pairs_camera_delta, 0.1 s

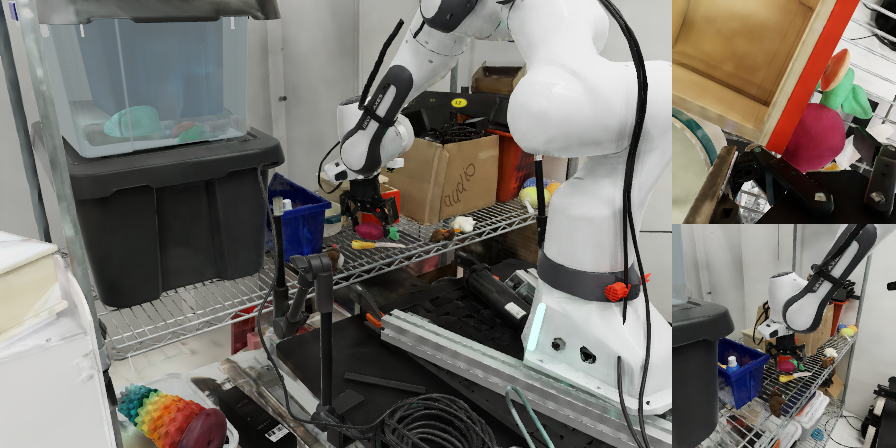R 89 22 1448, 15 86 48, 84 15 -53, 84. Camera 569, -1 -93 -37

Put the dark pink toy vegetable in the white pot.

position x=+0 y=+0 z=+0 rotation rx=+0.0 ry=+0.2 rz=+0.1 grip=-4
